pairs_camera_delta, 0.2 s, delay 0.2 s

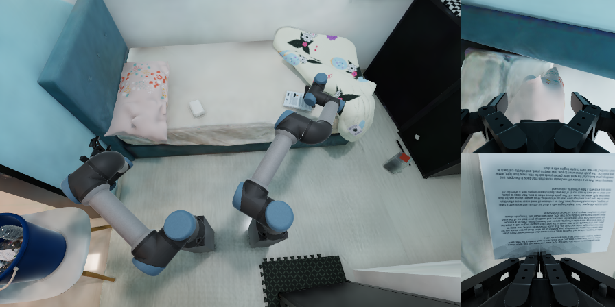R 600 -353 1529, 19 35 92, 27 -92 29, 1. L -802 -74 1328, -13 -73 67, -31 -61 -73, 85. Camera 1231, -1 -46 -89

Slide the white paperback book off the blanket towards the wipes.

R: position x=+2 y=-16 z=+5 rotation rx=+3.2 ry=+0.8 rz=-0.5 grip=-1 | L: position x=+0 y=+0 z=+0 rotation rx=+0.0 ry=+0.0 rz=-0.1 grip=+1
